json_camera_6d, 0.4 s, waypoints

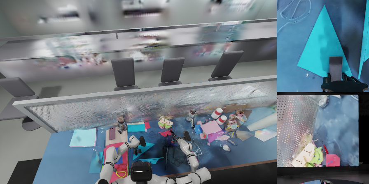R 364 465 1309, -10 5 99, 33 94 -1, 65. L -27 630 1259, 3 67 74, 22 72 -66, 38. Camera 1375, -3 -67 -74
{"right": {"position": [0.364, 0.465, 1.309], "rotation": [0.938, -0.327, 0.114, 0.330, 0.944, -0.014], "gripper": 0.065}, "left": {"position": [-0.027, 0.630, 1.259], "rotation": [0.974, -0.184, 0.130, 0.223, 0.717, -0.660], "gripper": 0.038}}

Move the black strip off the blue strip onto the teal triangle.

{"right": {"position": [0.360, 0.465, 1.325], "rotation": [0.949, -0.298, 0.105, 0.301, 0.953, -0.016], "gripper": 0.066}, "left": {"position": [-0.029, 0.627, 1.261], "rotation": [0.973, -0.189, 0.131, 0.228, 0.719, -0.656], "gripper": 0.033}}
